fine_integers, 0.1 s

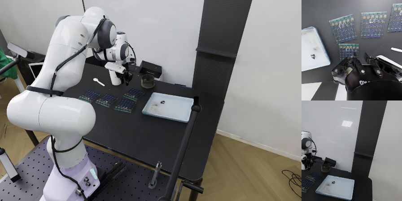R 686 169 98, 1 0 -100, 16 99 0, 34. Camera -285 -437 862, 71 31 -63, 39 -92 -1
68644,16883,9767,2536,31261,36,3436

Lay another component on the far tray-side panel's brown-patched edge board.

68255,16822,10239,2599,31361,57,3489
